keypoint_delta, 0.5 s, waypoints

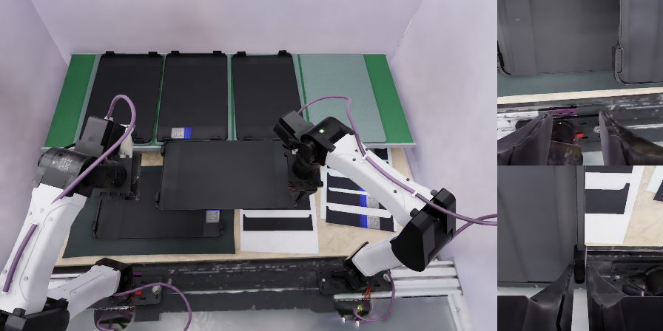R 150 798 376, -3 99 14, 100 3 3, 10. L -255 731 341, 3 91 42, 100 -2 -2, 41. Camera 963, 3 87 50, 100 -3 0

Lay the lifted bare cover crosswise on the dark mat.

R499507495500499493480500493 L541520505488500506497499499
